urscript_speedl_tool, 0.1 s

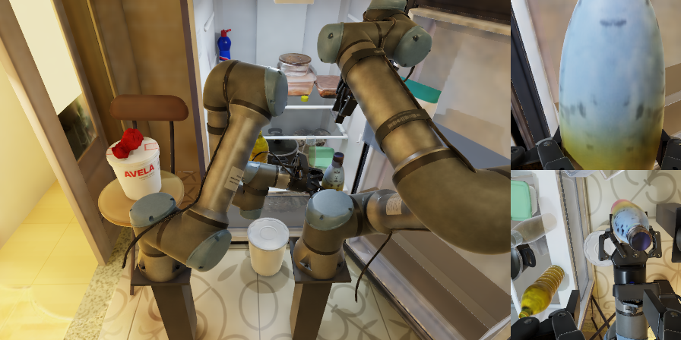R 250 401 810, -16 98 15, -6 14 -99, 57. L 283 664 787, 97 22 3, 1 9 -100, 68. Camera 878, 1 60 80, 100 -2 0

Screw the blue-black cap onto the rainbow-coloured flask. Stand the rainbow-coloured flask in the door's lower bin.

speedl(in_tool([0.018, 0.015, -0.007, 0.00, -0.05, -0.05]), a=5) # right
rq_move(91) # right
speedl(in_tool([0.055, 0.023, 0.019, -0.09, 0.13, 0.22]), a=5) # left
rq_move(174) # left
